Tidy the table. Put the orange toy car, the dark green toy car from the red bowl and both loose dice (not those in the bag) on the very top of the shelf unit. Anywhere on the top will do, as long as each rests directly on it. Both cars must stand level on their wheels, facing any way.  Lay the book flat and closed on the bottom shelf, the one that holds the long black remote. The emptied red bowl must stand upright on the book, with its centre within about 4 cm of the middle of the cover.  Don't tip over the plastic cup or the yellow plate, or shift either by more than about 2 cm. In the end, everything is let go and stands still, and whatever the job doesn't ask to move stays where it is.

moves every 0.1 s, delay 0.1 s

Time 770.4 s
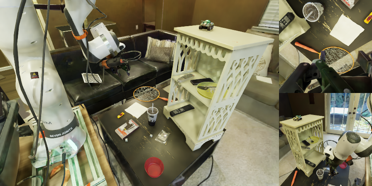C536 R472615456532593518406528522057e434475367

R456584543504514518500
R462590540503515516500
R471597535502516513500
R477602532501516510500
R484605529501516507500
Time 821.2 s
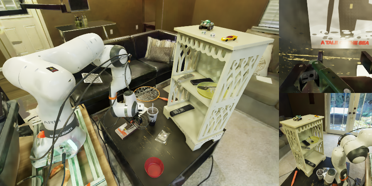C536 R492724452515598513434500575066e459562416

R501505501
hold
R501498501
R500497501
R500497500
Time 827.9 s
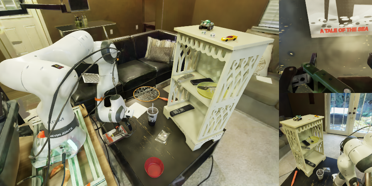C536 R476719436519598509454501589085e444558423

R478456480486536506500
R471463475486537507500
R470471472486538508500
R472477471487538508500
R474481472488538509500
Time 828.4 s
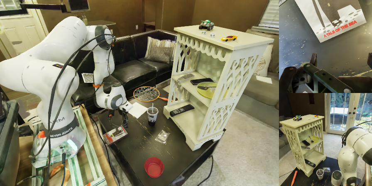C536 R473709431513598486497514599085e440541424

R475483474488538509500
R475484476489539510500
R476485480490539511500
R477486484492539512500
R478487487493539513500
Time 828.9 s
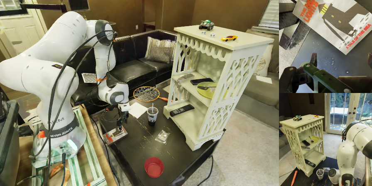C536 R466706421494595471540530587085e444536422

R479487488493540514500
R479487489494540514500
R479487490495539514500
R479487491496539514500
R478486492496539515500
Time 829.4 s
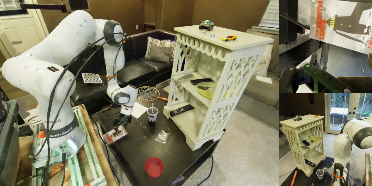C536 R460704414466590473570543556085e457534416

R478486493497539515500
R479485493498539515500
R479485492499539515500
R478485489500539515500
R478486488500538515500
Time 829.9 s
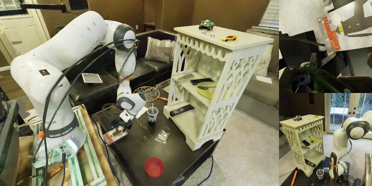C536 R455703410444582493581557516085e473535405

R477487487502538515500
R477489488503537515500
R476492487505537515500
R477495487506537514500
R478501488508537513500
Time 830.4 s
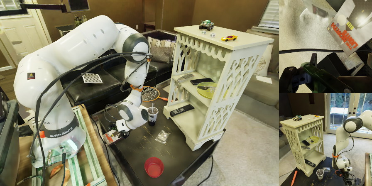C536 R449701404435572523569569478085e488538386

R480506490509537512500
R483514494510537512500
R487521498510537511500
R493529503509531508500
R498536506508524506500
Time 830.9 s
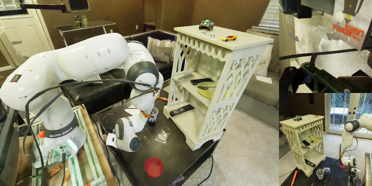C536 R442706398444560557541580456085e499552362

R501535508506514503500
R502533508504507501500
R502522508502502499500
R502511508
R502503506
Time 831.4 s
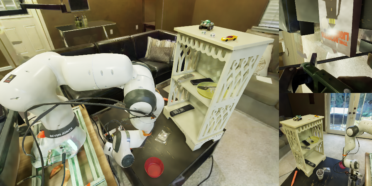C536 R442717398452555568530583453085e500567351

R501498505
R501497504
R500496504
R500496503
R500497502
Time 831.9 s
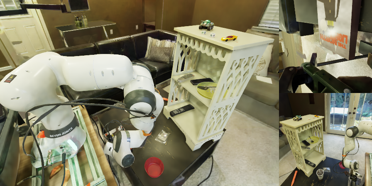C536 R442718399453555569531583454085e499568353

R500497500
R501498499
R501498499
R501498498
R501498498
R500498498
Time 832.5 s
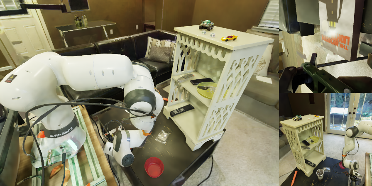C536 R442718400453555569531584455085e499568353

R500498499
R499498499
R498498500
R498499500
hold
hold
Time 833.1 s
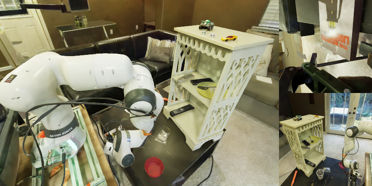C536 R442718400453555569531584455085e499567353

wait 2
R494507509
R488514518
R483520525
R479525529
R481528526
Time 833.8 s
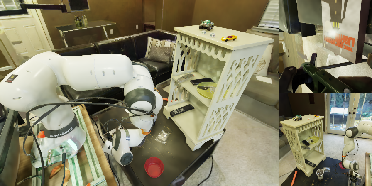C536 R439718404452554570530584456085e499569356

R484530522
R490526515e491525511
R495521509e493519507
R499517505
R501514503
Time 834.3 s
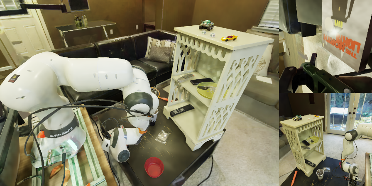C536 R435722409452554569530584456085e497574360

R501512502
R500512502
R499510502
R498508501
R499505502
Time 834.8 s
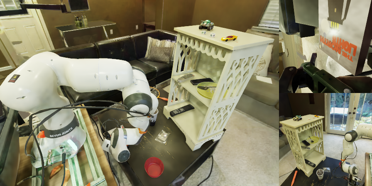C536 R435725409452554569531584455085e496576361

R500502502
R502499502
R502498501
R502498500
R501498499
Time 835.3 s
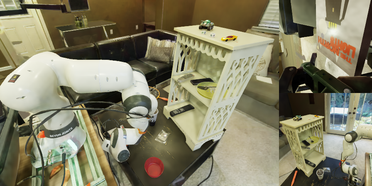C536 R435726410452555569531583455085e496578360

R500498499
R500498499
R499498499
R499498499
R498498499
R498498503501502501500
R498498506501504501500
R498498509501505501500
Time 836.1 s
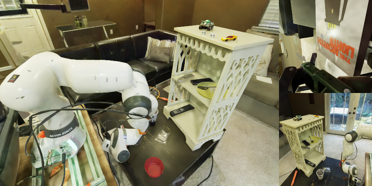C536 R435726410453555569531584454085e496578360

R498498511501505500500
R498499508500504500500e499501506
R498500505e499500507
R499500502
R498500502
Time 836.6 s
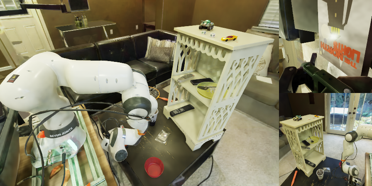C536 R435726413457555571528583453085e496578359

R498500501
R499499501
R499499501
hold
hold
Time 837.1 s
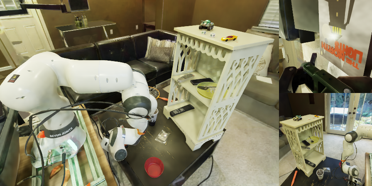C536 R434726413456555571528583453085e495578360

R502500498
R503500498
R503500499
R502500500
R502500501
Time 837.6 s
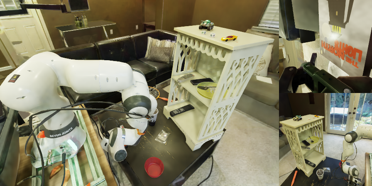C536 R434726413456555571528584453085e495578361

hold
hold
hold
hold
hold
R500500500500500500460
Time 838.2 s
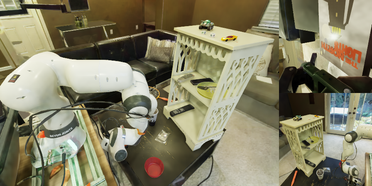C536 R435725413457555572528584453085e495578361

R500500500500500500460
R500500500500500500460
R500500500500500500460
R499500500500500500460e498498511
R499499500500500500460e498497513
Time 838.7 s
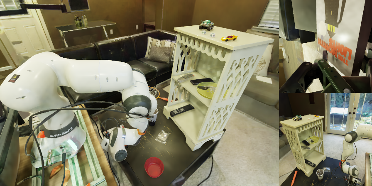C536 R435725413457555572528584453046e495578361

R499499500500499500460
R499500499499499500462
R499501499499499500463
R499501498499500501463
R498486499e502486509
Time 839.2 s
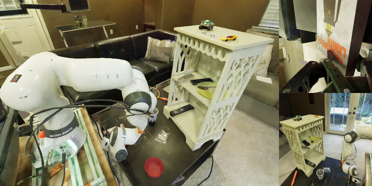C536 R435725414456554572529584454037e495576364

R497472500e505473509
R497459502
R497451503500499500467
R497453503500498499471
R497458501500498499477
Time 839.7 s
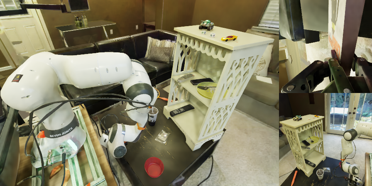C536 R434716415457554572526584453021e496569367

R498470498500498499481
R497478499501499499481
R497485500501499499481
R497489501
R498490501
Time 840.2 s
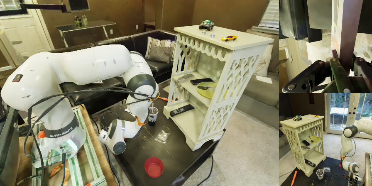C536 R434709415456555571526584452019e498562368

R499491502
R500492502
R501493502
R502496500
R501498499
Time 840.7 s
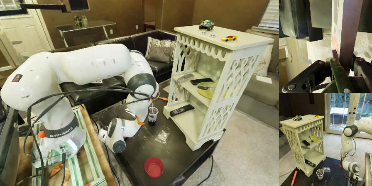C536 R433707415456555571528584453019e498561367

hold
hold
R498501501
R498501501
R498501501
R499502500
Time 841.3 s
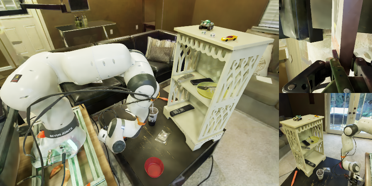C536 R434707415457554572528584453019e498560365

R499502500
R499502500
R499502500
R515498497
R530495494
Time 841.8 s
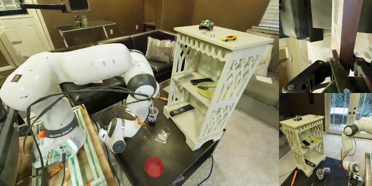C536 R434707415456554572528584454019e498559365

R556487489498504500490
R578480486497508499490
R592470483496514498490
R597463482496519498490
R595456482496524499490
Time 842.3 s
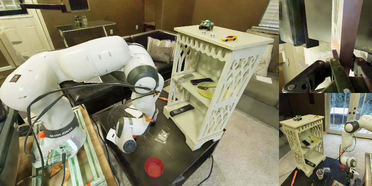C536 R458703411464559572528581448019e499549361

R590452482497527499490
R588453487498531499490
R589455493500534498490
R588462502502535498490
R587468510505536498490
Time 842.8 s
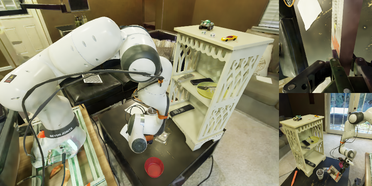C536 R489692405489564576513577438019e499534352

R587475518508536498490
R588482523510535497490
R593490529513534497490
R597496533515534496490
R599503536517531497490
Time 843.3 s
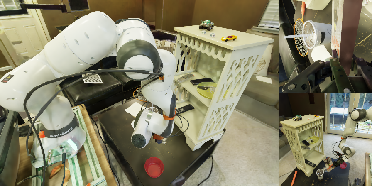C536 R519684412523558578492581443019e498531348

R598508537517529497490e509549505
R597513535517525497490e508555509
R595515534517523497490
R591517533515518498490
R588518532513515498490
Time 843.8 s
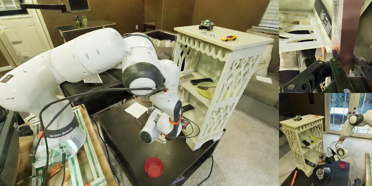C536 R550684425548542577481591462019e500543349

R585519531509511499490
R582521530505508499490
R571525526502505500490
R561528523501504500490
R544531516
